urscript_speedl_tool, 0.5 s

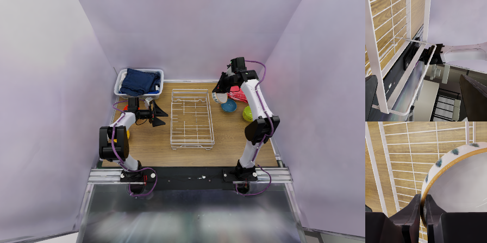R 200 691 610, -42 76 50, 85 52 -9, 5. L -101 781 464, 94 28 22, 27 -96 9, 85. Camera 952, 1 87 49, 100 -1 0

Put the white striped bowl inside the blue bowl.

speedl(in_tool([0.061, 0.100, 0.043, -0.58, -0.02, -0.37]), a=5) # right
rq_move(255) # right
speedl(in_tool([0.001, -0.065, 0.016, -0.11, -0.01, 0.00]), a=5) # left
rq_move(0) # left
